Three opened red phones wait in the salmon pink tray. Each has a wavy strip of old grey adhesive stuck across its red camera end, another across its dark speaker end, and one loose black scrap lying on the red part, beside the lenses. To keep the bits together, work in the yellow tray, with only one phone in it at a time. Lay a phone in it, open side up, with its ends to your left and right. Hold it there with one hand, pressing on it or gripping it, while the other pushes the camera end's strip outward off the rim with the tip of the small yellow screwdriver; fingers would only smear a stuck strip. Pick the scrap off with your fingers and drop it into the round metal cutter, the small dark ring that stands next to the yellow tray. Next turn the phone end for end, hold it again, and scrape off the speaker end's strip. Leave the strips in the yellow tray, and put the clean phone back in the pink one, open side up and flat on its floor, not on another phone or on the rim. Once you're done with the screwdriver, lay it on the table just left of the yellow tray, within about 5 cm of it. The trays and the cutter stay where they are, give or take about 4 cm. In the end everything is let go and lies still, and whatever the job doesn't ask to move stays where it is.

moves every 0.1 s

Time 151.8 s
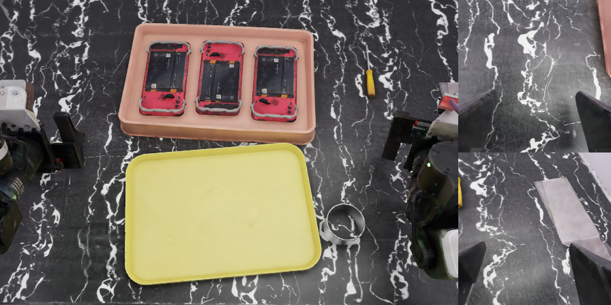C564 R585655341532518593594483471090 L425670339504542591600492499090

R498489504498498501500 L503485501
R497479508495496501500 L505470502499500500500
R493474516494495502500 L510456505499500500500
R490475523494495503500 L514443511500500500500
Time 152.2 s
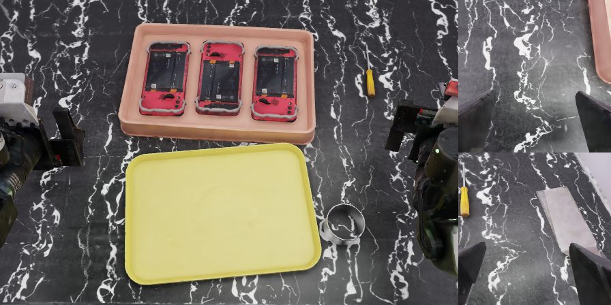C564 R584650343530520593595484473090 L426666338505543590600492498090

R488491523490494502500 L516446510
R491506513489495502500 L510469503495499500500
R490509516490495503500 L517483503493498501500
R488508521491496504500 L526490506493498501500
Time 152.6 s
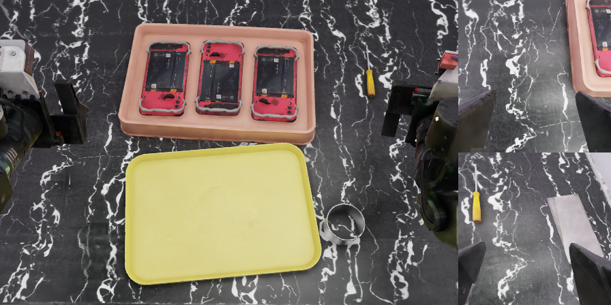C564 R581647348525527593596483479090 L431652341507543590600493496090

R486504530492496505500 L537486512495498501500
R488499526495497504500 L528485513498497500500
R488499525496497505500 L524490515498495500500
R488501524495496505500 L525493515498494500500
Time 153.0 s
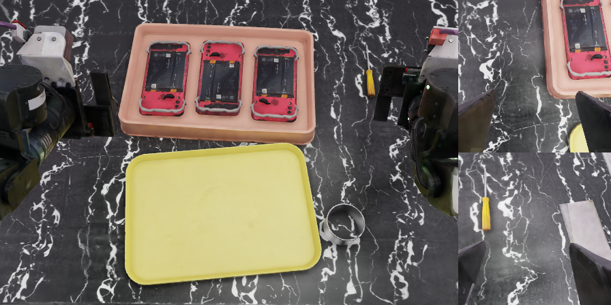C564 R578649356521534592597484483090 L443651343509548587600494493090

R486501530494496506500 L535493519499495501500
R488499525496496505500 L531491516500496500500
R487500525496496506500 L529490517501496500500
R487502524495497506500 L528490519501495500500
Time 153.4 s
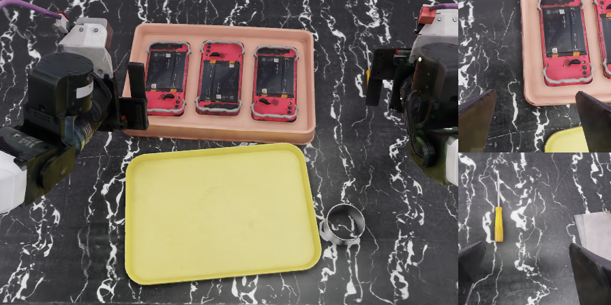C564 R575650364516541590598487489090 L455652347508552585600495494090

R485503530494496507500 L535489522501495500500
R487501525496497506500 L532490518501496499500
R488506523496497507485 L531490516501496499500
R488510522495497507485 L530491517500495500500
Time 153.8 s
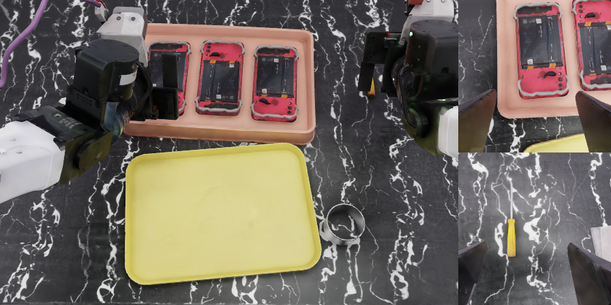C564 R571652371511546588599491493081 L466652351508553584600496493090

R487512528495497508488 L537491520500496500500
R489508524496498507500 L532491516500496500500
R491508520497498507487 L532493514500497500500
R492507517497499507487 L531493515500496501500
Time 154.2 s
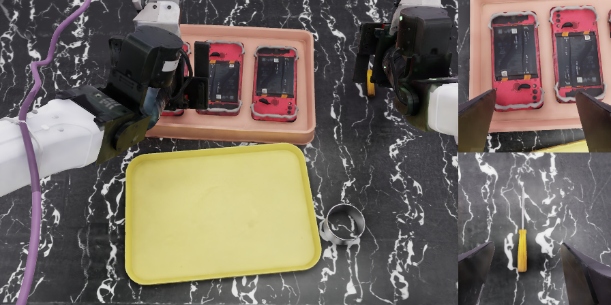C564 R568657378506551586600495496067 L477652355507555583600497493090

R492509519498499507490 L538493519500496501500
R493507516498499506500 L532493515500497500500
R495503511500499504500 L531494513499497501500
R497498507 L529495514499496501500
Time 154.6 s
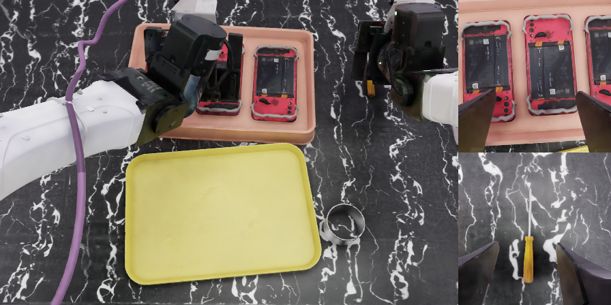C564 R567661380503554584600499498062 L489652359507556582600497493090

R498494507 L537494518499496501500
R499493507 L531496513500496501500
R499493507 L531500510499497502500
R499494507 L530503510498497502500
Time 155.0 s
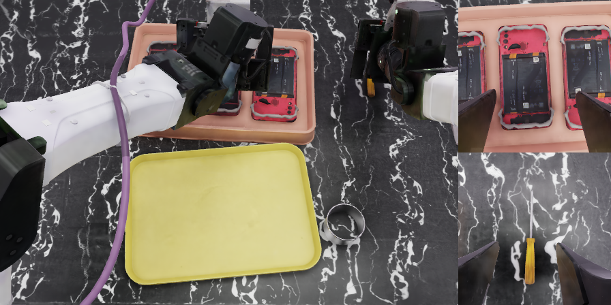C564 R567660381502554584600500498062 L500653363507558581600498493090

R500496505 L532502515499497502500
R500499502 L533505514499497502500
L528507510498497502500
L523506509499497502500
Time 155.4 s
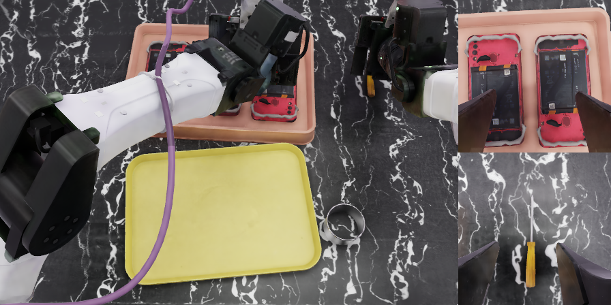C564 R567659382502553585600501497062 L510656367507559580600499493090

L518504508499497502500
L510500506500496502500
L509498505500496501500
L508498504501497501500
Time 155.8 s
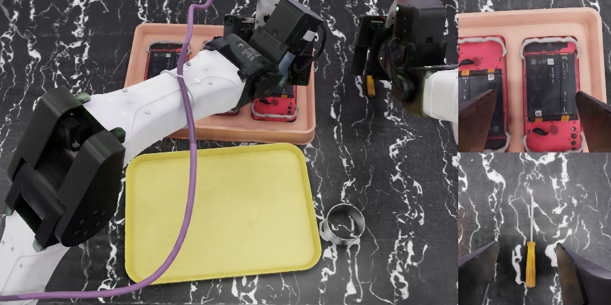C564 R567659382502553585600501497062 L516659369506561579600500493090

L508497505501497501500
L508498504501497501500
L508498504501497501500
L507497504501497501500
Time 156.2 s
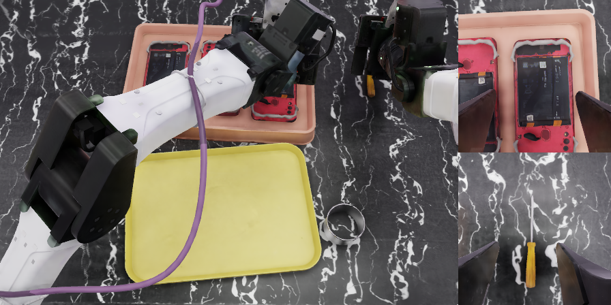C564 R567659382502553585600501497062 L519660370505562578600500493090

L507497504
L505496503502498501500
L502495502502498501500
L500494502502498501500
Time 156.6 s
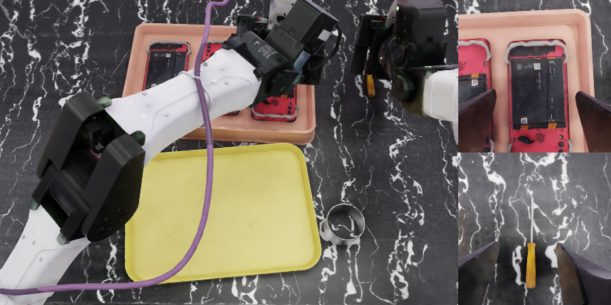C564 R567659382502553585600501497062 L521661370505563578600501493090

L500493502502497501500
L500493502502497500500
L500493503502497500500
L500494502
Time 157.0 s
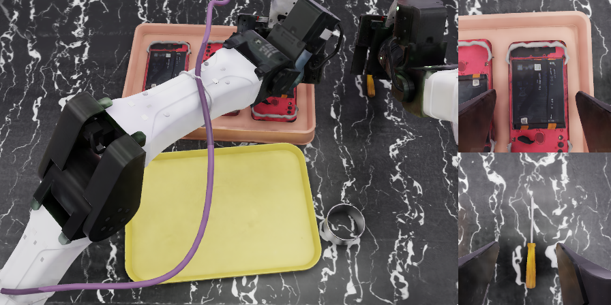C564 R567659382502553585600501497062 L521660371504562578600501494090

L500496501
hold
hold
hold
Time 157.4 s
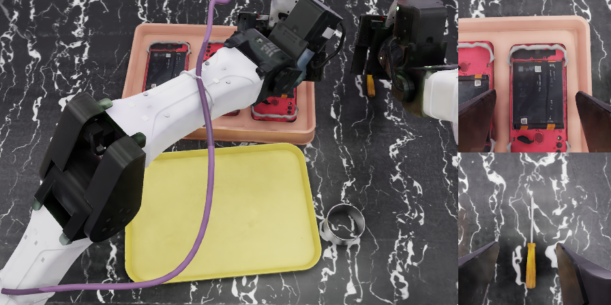C564 R567659382502553585600501497062 L521659371503561579600501496090

hold
hold
R501507493499501500495 L501509496
R501512488499501500495 L502515493
R501513486 L503517492
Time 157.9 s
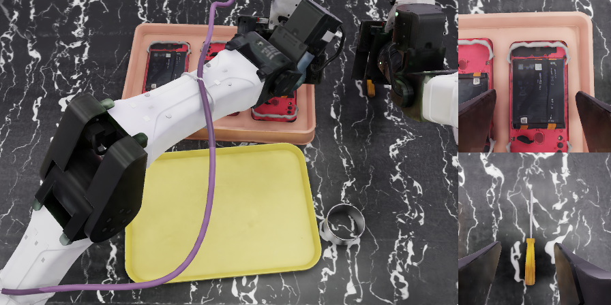C564 R567662380502554584600501497058 L520662370502562578600502496090

R501511491500502500482 L503517492
R501505499503502500482 L504511496
R501504503504502500487 L503509499503499498500
R503507502503502500500 L502507500503499498500
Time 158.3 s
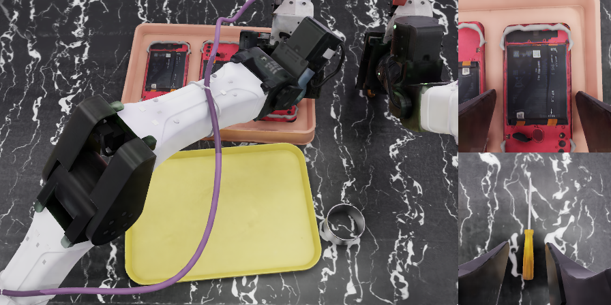C564 R567665378502554584600501497040 L521667367502563578600503495090

R503510501 L502505501503499498500
R503507500 L502504501502499498500
R502506501 L502506501
R502506501 L501508501
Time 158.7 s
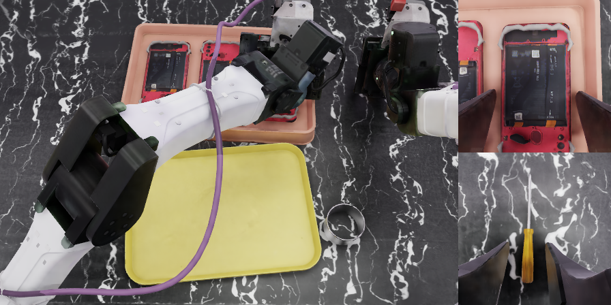C564 R567667378502553585600501497040 L521668367502562578600502496090

R502507501 L501509501
R503506500 L501509500
R503503500 L500507500
R503501500 L500506500
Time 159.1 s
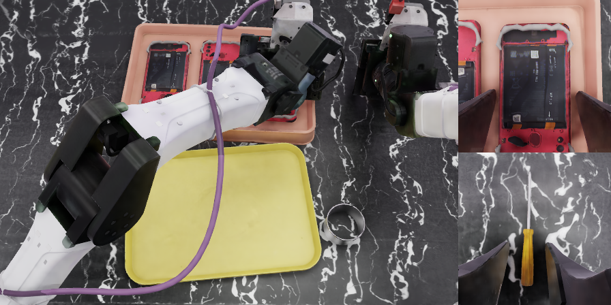C564 R567669379502553585600501497040 L522668368502562579600502496090

R502500500 L500505500
R502501499 L500505500
R502501499 L500505500
R502501499 L500503500
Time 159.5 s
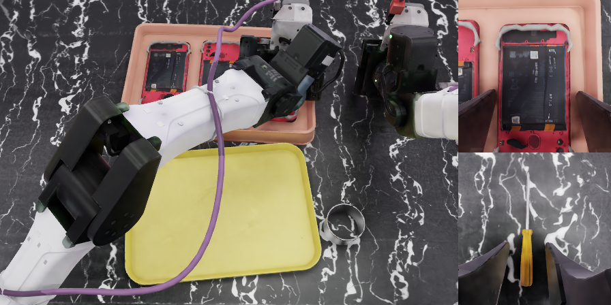C564 R567669379503553585600501497040 L522669368502561579600501497090

L499503499
L499502498
L498502498
L498502498
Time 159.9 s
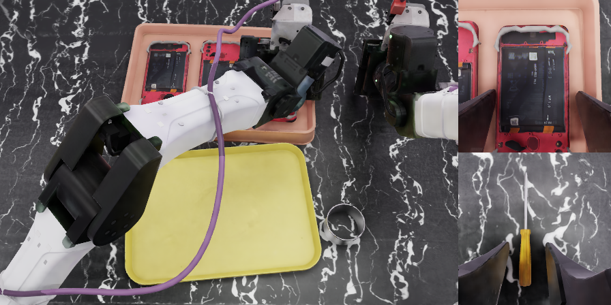C564 R568669379504553585600500496040 L522669368502560580600500497090

L498502498
L498502498
L498502498
L498502498
L498502498
L500500500500500500500
L501499501
R500500500501500500460 L501499501501500499472
R500500500501500500460 L501499501501500499472
R500500500500500500473 L501499501501500499479
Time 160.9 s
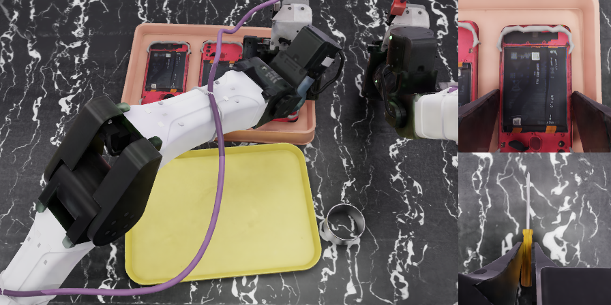C564 R568669378504553585600501495010 L522669368502560580600500497081

R500499501500500500490 L501499501500500500482
R500499501500500500490 L501499501500500500482
R500499501500500500490 L501499501500500500482
R500489500 L501489501
R500478501 L500478500
R500461501 L500462499
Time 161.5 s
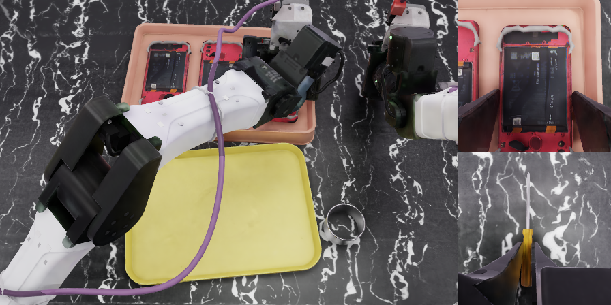C564 R568669378504553585600500495010 L522669368501561579600501497081

R500445501 L500447499500501500490
R499438502 L501440500
R499440503 L505436503503501497490
R499460500 L506445504504501495490
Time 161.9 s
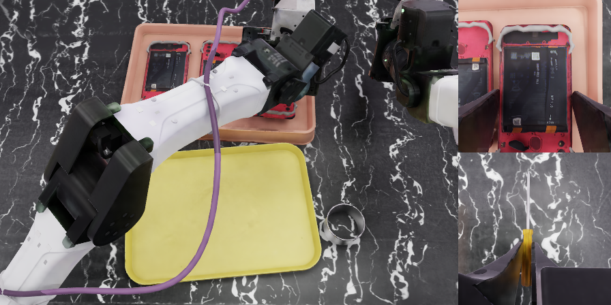C564 R568655379504552586600501495010 L520662366498564576600506497081

R500479497 L507453505505501495490
R500488497 L506464505505501494490
R500487499 L506468505505501494490
R500484501 L508466506506501493490
